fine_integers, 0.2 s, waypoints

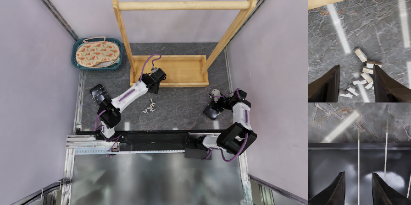R 270 -390 53, 26 41 -87, 83 -55 -1, 26. L 325 46 104, 30 -3 -95, -14 -99 -1, 33. Camera 47 10 1004, 21 2 -98, 9 -100 0
26989,-38952,5277,-24864,-13289,-6449,2583,32516,4605,10399,30878,-2124,4701,3326

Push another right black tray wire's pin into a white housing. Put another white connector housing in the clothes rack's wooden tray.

26993,-38954,5277,-24864,-13290,-6449,2708,28563,4461,7075,31426,4409,6748,2822
